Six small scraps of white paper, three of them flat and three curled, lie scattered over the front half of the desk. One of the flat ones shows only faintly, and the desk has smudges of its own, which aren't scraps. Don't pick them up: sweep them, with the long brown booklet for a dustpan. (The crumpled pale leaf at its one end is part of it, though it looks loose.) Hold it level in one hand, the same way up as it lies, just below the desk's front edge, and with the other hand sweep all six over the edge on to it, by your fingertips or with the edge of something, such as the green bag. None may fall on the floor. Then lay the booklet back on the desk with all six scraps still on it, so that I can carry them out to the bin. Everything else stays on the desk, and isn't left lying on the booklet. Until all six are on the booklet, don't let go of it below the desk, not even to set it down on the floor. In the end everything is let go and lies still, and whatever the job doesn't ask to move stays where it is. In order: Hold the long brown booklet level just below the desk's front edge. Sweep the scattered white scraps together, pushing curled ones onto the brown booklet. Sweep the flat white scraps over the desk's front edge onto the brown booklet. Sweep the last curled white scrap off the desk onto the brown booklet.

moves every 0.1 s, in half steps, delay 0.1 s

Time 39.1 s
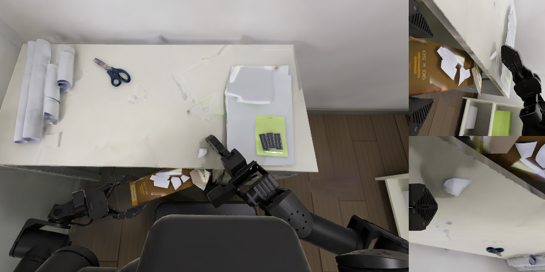C572 R503672302451551570467414540000e610637211 L449687259587536534538496408090e392620171

R502502498
R500502496
R500504496
R500502498
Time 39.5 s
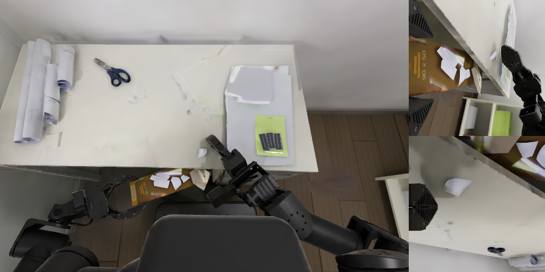C572 R504672302452551571467414540000e609638211 L449687259587536534538496408090e392620171

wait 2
R500514498
R500524496
R500534494498502500500
R498532496
R498522496
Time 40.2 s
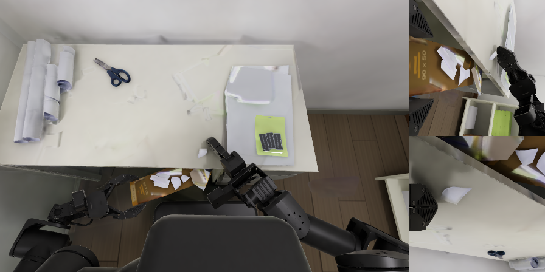C572 R504677301452551571468414541000e609638209 L449687259587536534538496408090e392620171

R490510492
R483508481
R477508477498498500500
R477508475
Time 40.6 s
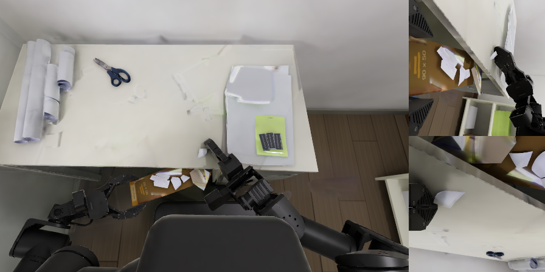C572 R501678299452551571468414540000e607640208 L449687259587536534538496408090e392620171

R477508477498496498500
R477508475
R477508477
R475508475498494500500
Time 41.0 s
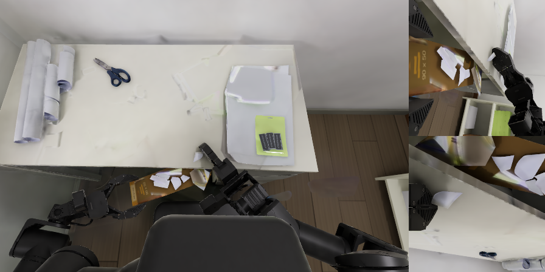C572 R496678295451551571467414539000e604641207 L449687259587536534538496408090e392620171

R475508477498490500500
R477508477498488500500
R477508477498488498500
R477508477498488498500
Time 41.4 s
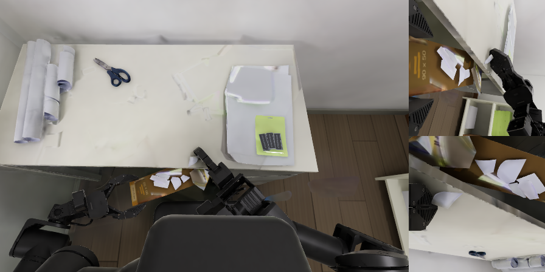C572 R492678291446551567465414537000e604642207 L449687259587536534538496408090e392620171

R477508477498490498500
R487508485498492498500
R483508483498488500500
R481508481500484500500
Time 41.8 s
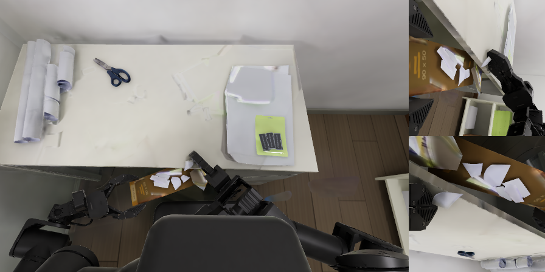C572 R487678288441551563463414535000e604642209 L449687259587536534538496408090e392620171

R479508481500482498500
R481508483500484496500
R481508483500482498500
R481508481498478498500
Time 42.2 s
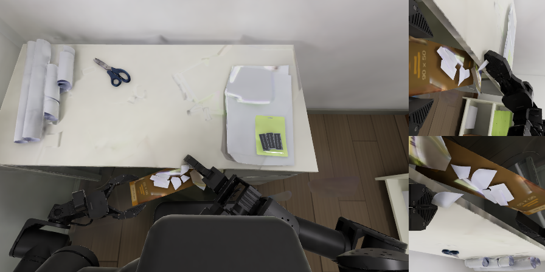C572 R482678284433550555459414529000e606640212 L449687259587536534538496408090e392620171

R485508485500478498500
R492508494500488498500
R492508496500488496500
R488508491500484496500
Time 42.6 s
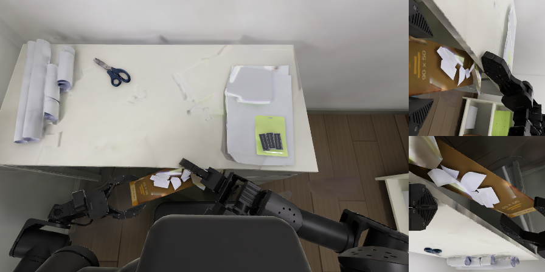C572 R479678281427550546456414524000e608639217 L449687259587536534538496408090e392620171

R490508492500482498500
R492508492500484498500
R498496498500492498500
R502482502
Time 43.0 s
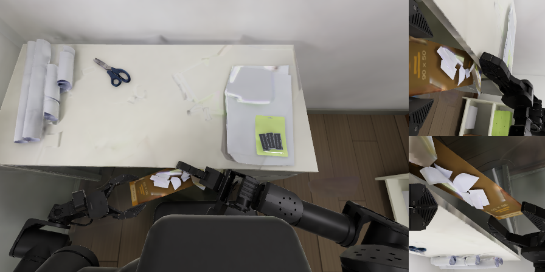C572 R477678279423551538453414520000e608638221 L449687259587536534538496408090e392620171

R502472504
R502466506
R502470506
R502480504
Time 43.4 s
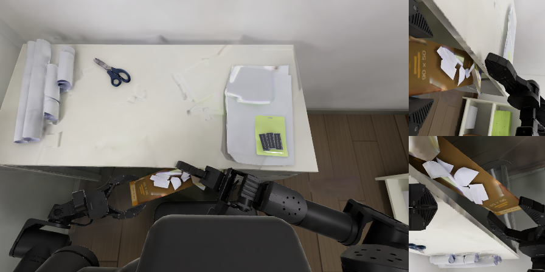C572 R477673278423552538452414520000e609637221 L449687259587536534538496408090e392620171

R500492506
R502498504
R502498504
R502498504
R502498504
hold
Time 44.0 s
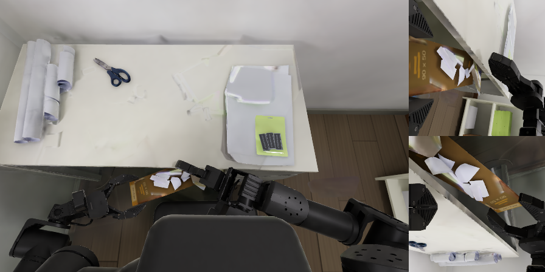C572 R477672279423551538453414520000e609637222 L449687259587536534538496408090e392620171

hold
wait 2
R500498502 L498500498500502500490
R500496502 L496502496500506500490
R500490502 L494500494500510498490
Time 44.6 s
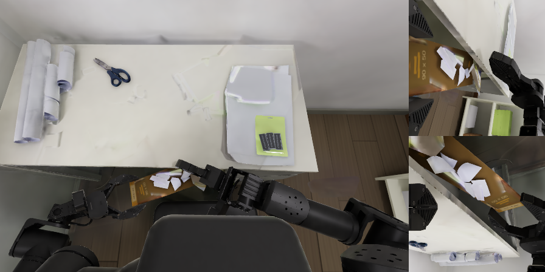C572 R477671279423551538452414520000e609637222 L448687258587536533536496407090e391620172

R500486500 L493500490500514498490
R500484502 L489502487502518498490
R500484502 L487502485502520498490
R502482504 L487502487500520498490
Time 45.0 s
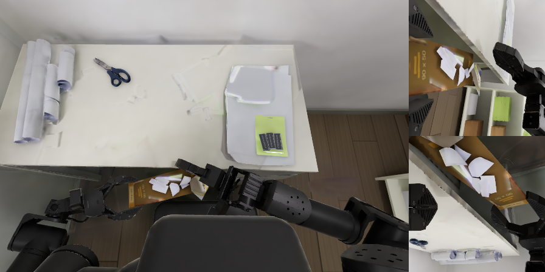C572 R477668279423551538452414520000e609636222 L447686256591534522524496403090e389621176

R502482504 L487500487500520498490
R502484504 L489500489502516500490
R502486502 L491502490502514500490
R502490502 L494502492500510498490
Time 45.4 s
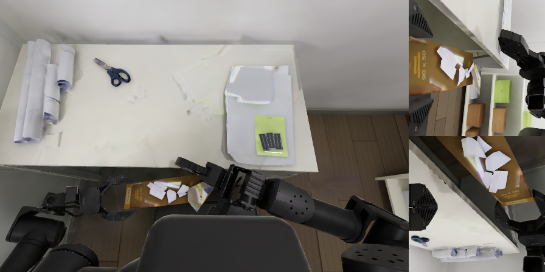C572 R478665280423551538452414520000e610636223 L444686253594534510512497401090e387623181

R500494502 L496502498
R504488504 L500488498
R506478504 L500476498502502498490
R508472508 L498470498
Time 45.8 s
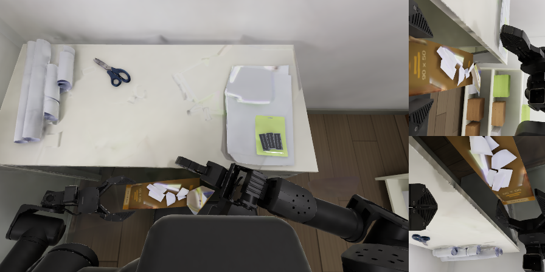C572 R478663280423551538452414520000e610635224 L444684253594532508510497401090e386622182

R508472506 L498470498504500498490
R510474508 L500470500
R508474506 L500470500502500498490
R508476508 L498472498502502498490
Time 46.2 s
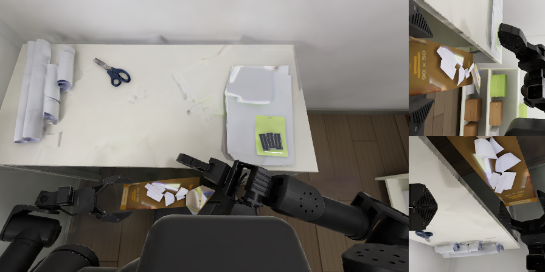C572 R480657282423551538452414520000e612633225 L444678253595531509510499400090e385619181

R510476507 L498478506502500498490
R512476509 L497480518500496500490
R514476509 L495480522
R513474511 L495480520500496500490
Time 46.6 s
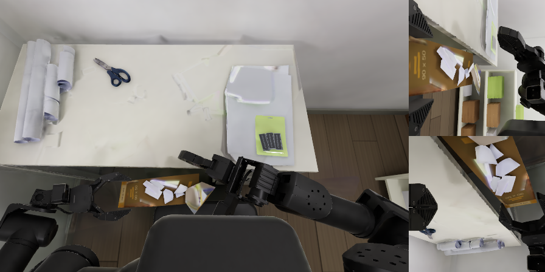C572 R482653283423551538453414520000e614631226 L444674255595530511511500401090e384617180

R514476509 L497480520
R516476509 L497490524500496500490
R518478509 L495496528500494500490
R517480511 L494500530500492500490
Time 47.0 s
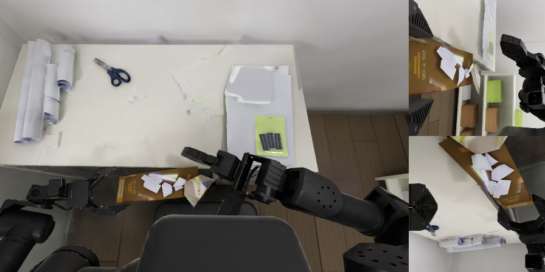C572 R485648285423551538453414520000e616628227 L443671260594530514515500401090e383617182

R517480511 L494502530500494500490
R517478511 L494502530500494500490
R517476511 L494502530500494500490
R510486507 L497502516
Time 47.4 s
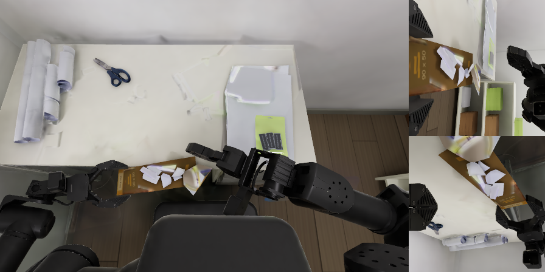C572 R489644287423552538452414520000e619625228 L442671266594530518519500402090e383618184

R508490504 L497502518500496500490
R508490504 L497502526500494500490
R512488507 L496500530500494500490
R512488507 L494500530500494500490
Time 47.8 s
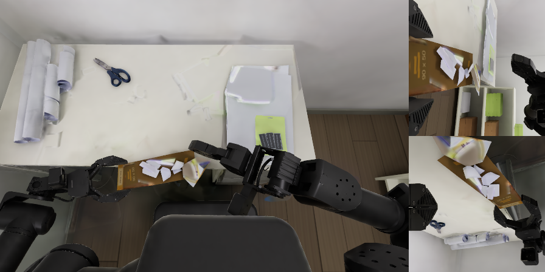C572 R491642288423552538452414520000e621622228 L441672271593530522523501403090e383619185

R512490507 L494502530500494500490
R512490507 L494502530500494500490
R508492504 L497502518
R506492502e500500496 L497502518500496500490
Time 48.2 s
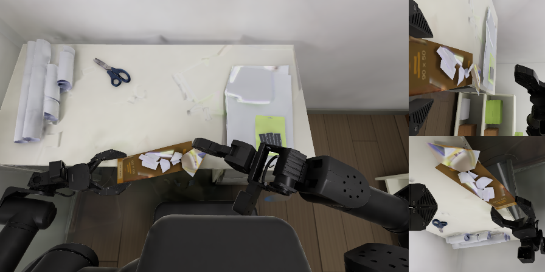C572 R493641289423552539452414520000e623619228 L440672276592530525526501403090e382621188

R508490502e502498496 L497502524500494500490
R510492505 L496500530500494500490
R510492505 L496502530500494500490
R510492505 L494502530500494500490
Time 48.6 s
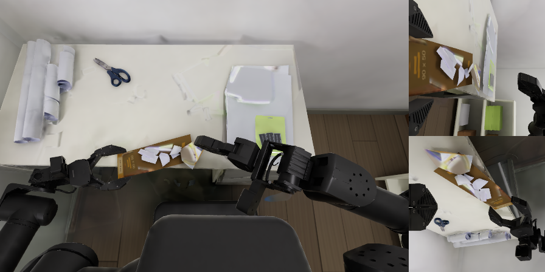C572 R495639290423551539452414520000e624618228 L440672282591530529530501405090e383622189

R512490505 L495502528500494500490
R508494502 L497500518
R506494502 L497500516500496500490
R506492502 L497502522500494500490
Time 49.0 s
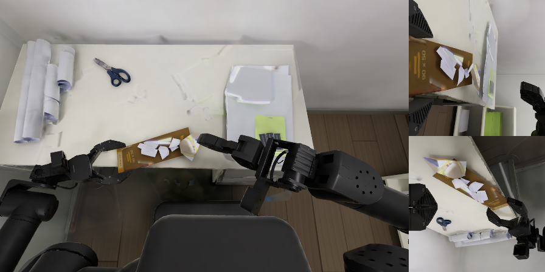C572 R497637290423551539452414520000e625615227 L439672286590530532534501406090e383623191

R508490504 L497502524
R508492504 L497502522500496498490
R506492504 L497502520500494498490
R506494502 L497502518
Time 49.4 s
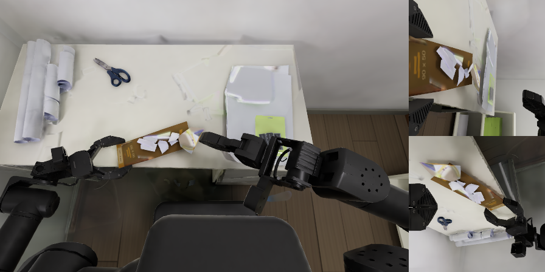C572 R498636291423551538452414520000e626613227 L438672291589529536537502407090e383624193

R506494502 L497502514500496500490
R504494502 L497500514
R504494502 L497502512
R504494502 L497502512500498500490
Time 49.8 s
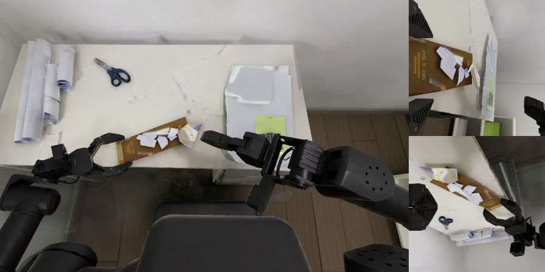C572 R499635292423551538452414520000e627612227 L438672294588529538539502408090e383625194

R502496502e498506496 L500502508
Re496510496 L500504504
L500508504
L500508504
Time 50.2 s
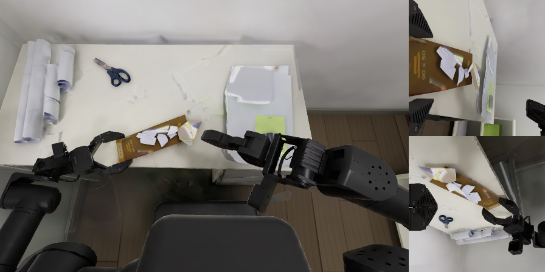C572 R499634292423551539453414519000e627612227 L438673295588529538539502408090e383626195

L500506504
L500506504
L502506504
L502506502
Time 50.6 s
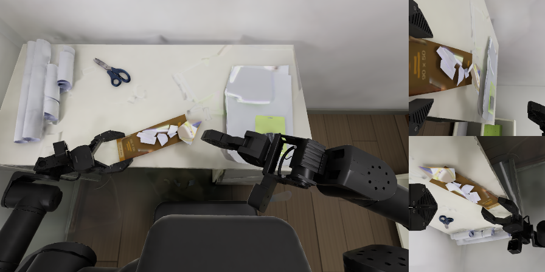C572 R499634292423551539453414519000e627612227 L438674296588529538539502408090e384627196

L500506502
L500506502
L500504502
L502504502
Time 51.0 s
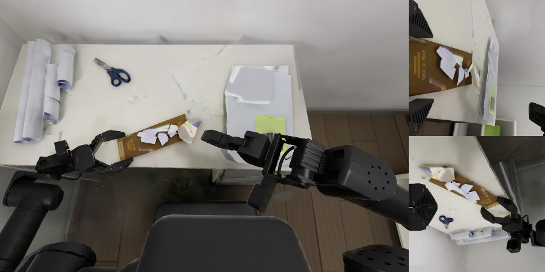C572 R499634292423551538453414520000e627612227 L437675297588529538539502408090e384628197

L502506502
L502506502
R502500500 L500504502
L500504502
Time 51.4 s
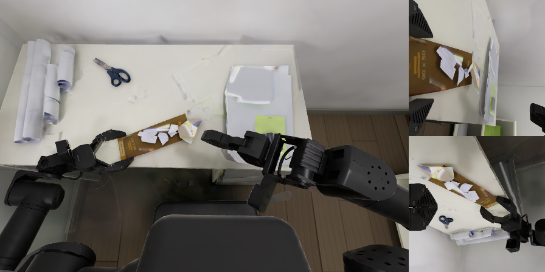C572 R499634292423551538452414519000e627612227 L438675297588529538539502408090e384628198

L500506502
Re496508498 L500506500
Re496508498
hold
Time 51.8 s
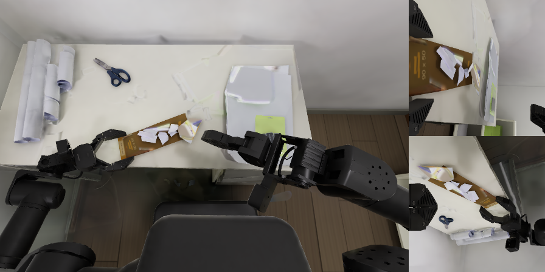C572 R499634292423551538453414520000e627613226 L437676298588529538539502408090e385629198

hold
R500498500500500498540 L500502498498498500519
R500500500500500498540 L502500498498500500519
R498496500500500500540 L500498498500500500516
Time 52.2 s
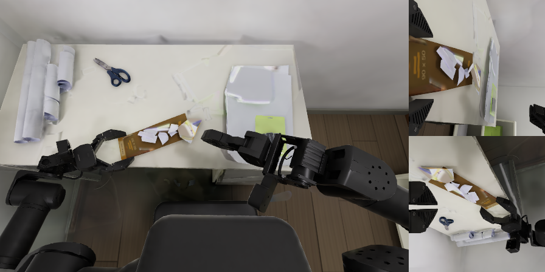C572 R500634292424552539452415520025e627613226 L438676297588529538540501408099e385629198

R498498500500500500540 L500498502500500500508
R500498500500500500540 L500498502
R500498500500500500540
R500500500500500500540 L496490498
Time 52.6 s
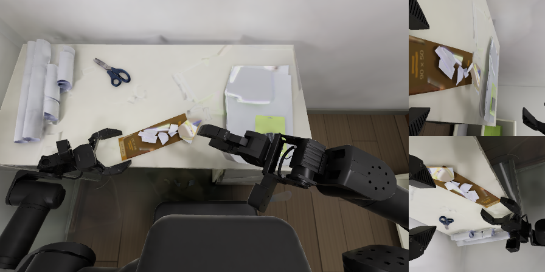C572 R499634292424552539452414520073e626613226 L438676297588529538539501408108e384628198

R500500500500500500534 L494482498
R500500500500500500522 L492480498
R500500500500500500511 L494482498
L494484498
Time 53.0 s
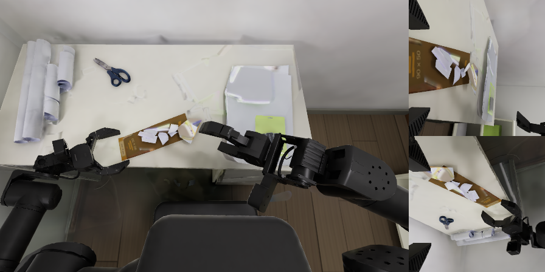C572 R499634292424552539452414520108e626613226 L437672297588529538539501408108e383627197

L496486498
L496488500
L496488500
L496488500
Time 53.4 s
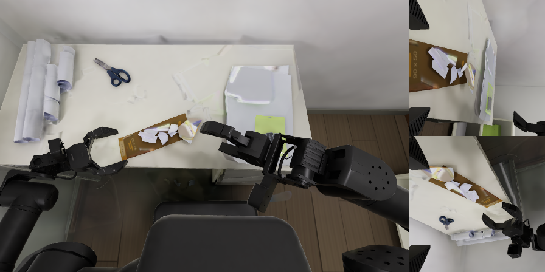C572 R499634292424552539452414520108e626613226 L436670297588529538539501408108e382625196

L496490498
Re496510496 L496492498
Re496510494 L496492498
L498492500
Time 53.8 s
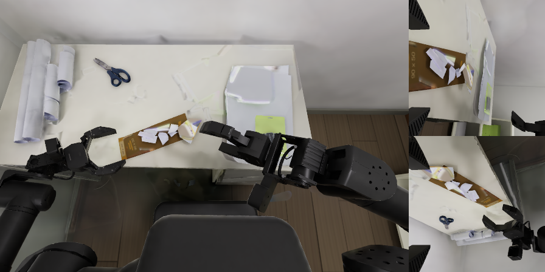C572 R499634292423551538452414520108e626614226 L435668296588529538540501408108e382624195

L498492500
L498494500
L498494498
L498494498
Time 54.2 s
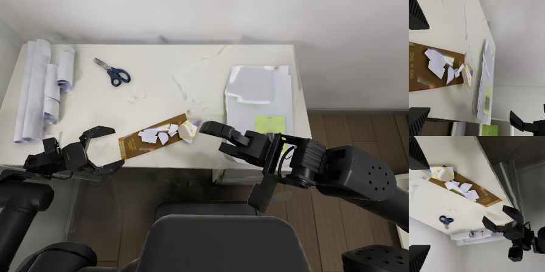C572 R499634292423552539452414520108e626614226 L435667296588529538540501408108e381623195

L498494500
L498496500
L498494500
L498494498
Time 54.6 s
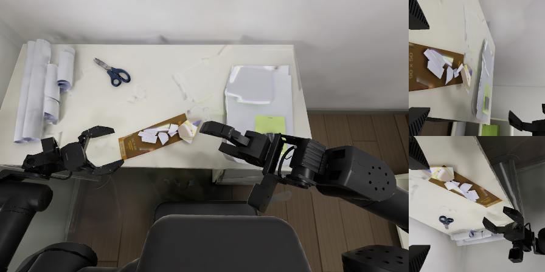C572 R499634292424552539452414520108e626615226 L435666296588529538540501408108e381623195

L498494498
L498496498
L498494500
L500494500
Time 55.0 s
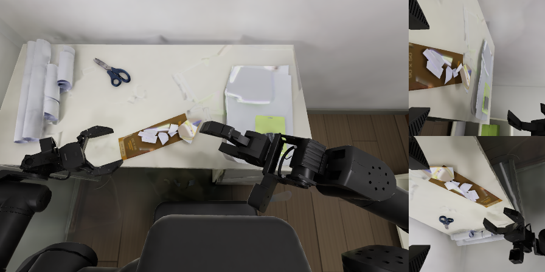C572 R499634292424552539452414520108e626615226 L434665296588529538540501408108e381622194

hold
Re496508496
Re496508496
hold
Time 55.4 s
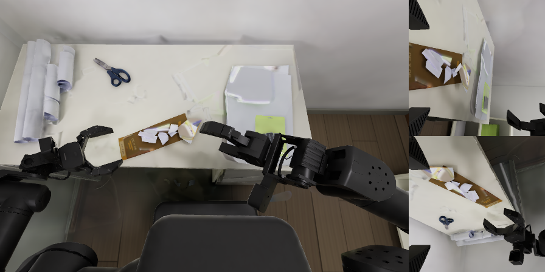C572 R499634292424552539452414520108e626615226 L434665296588529538539501408108e381622194

hold
hold
hold
hold
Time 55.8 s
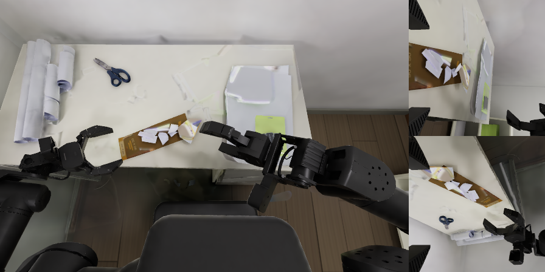C572 R499634292424552539452414520108e626615226 L434665296588529538540501408108e381622194

hold
hold
hold
hold
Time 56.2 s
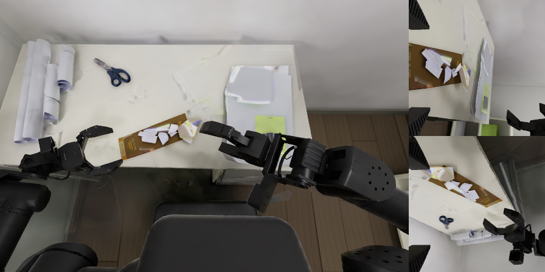C572 R499634292423552539452414520108e626616226 L434665296588529538540501408108e381622194

hold
hold
hold
hold
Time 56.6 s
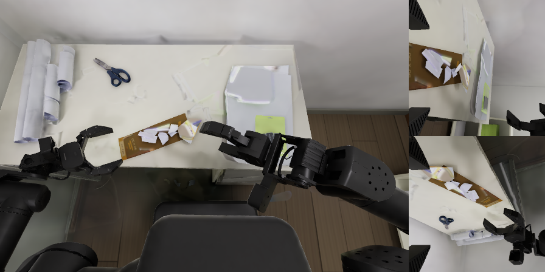C572 R499634292424552539452414520108e625616226 L434665296588529538540501408108e381622194

done
